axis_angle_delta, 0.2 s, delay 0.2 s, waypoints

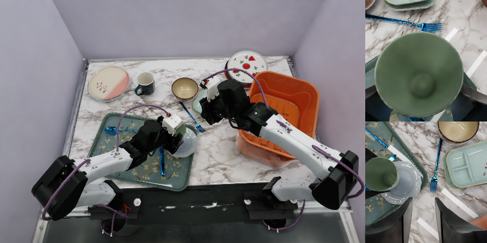R 280 -53 234, 60 54 -59, 67 -75 0, 32. L 249 62 101, 60 -67 -44, -74 -68 2, 71. Camera -167 35 948, 49 0 -87, -1 -100 -1

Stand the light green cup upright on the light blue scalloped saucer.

right position: 0.0 0.0 0.0; rotation: 0.44 -0.65 0.62 0.4
left position: 0.6 -1.4 2.6; rotation: -0.62 -0.77 -0.18 7.3; gripper: 3.0
